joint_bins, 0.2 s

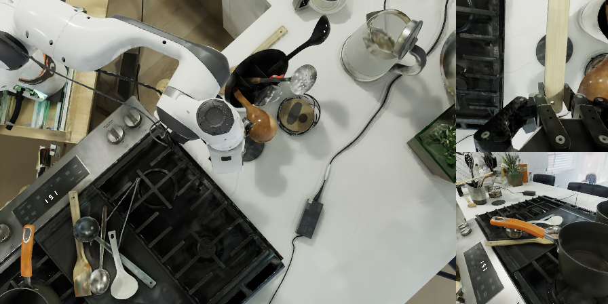R joints 8 20 -30 -80 11 106 10, 665 -198 226, 12 -5 -99, 55 84 3, 26. Camera 667 -320 1433, -1 9 -100, 99 13 0

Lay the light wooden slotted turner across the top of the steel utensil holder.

131 130 126 131 129 116 157 0
